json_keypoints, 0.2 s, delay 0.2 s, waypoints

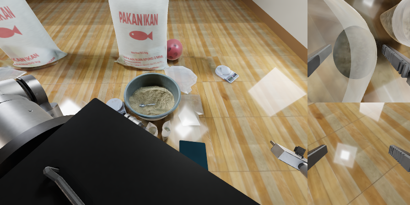R 655 -390 267, 73 2 -68, -1 -100 -4, 92. L 368 324 88, 21 3 -98, 16 -99 0, 76. Base. Head 34 54. Camera 133 33 954, 47 33 -82, 56 -83 -1
{"right": {"points": [567.0, -392.6, 349.2, 655.1, -334.2, 269.4, 654.3, -446.2, 265.3]}, "left": {"points": [342.8, 319.8, 205.2, 375.9, 276.4, 88.0, 360.2, 371.2, 87.9]}, "base": [0.0, 0.0, 0.000], "head": [0.600, 0.948]}

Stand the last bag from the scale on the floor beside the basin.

{"right": {"points": [567.4, -393.5, 350.4, 655.5, -335.0, 270.6, 654.4, -446.9, 265.9]}, "left": {"points": [344.8, 320.3, 245.1, 376.3, 276.3, 127.7, 360.9, 371.2, 127.4]}, "base": [0.0, 0.0, 0.001], "head": [0.596, 0.948]}
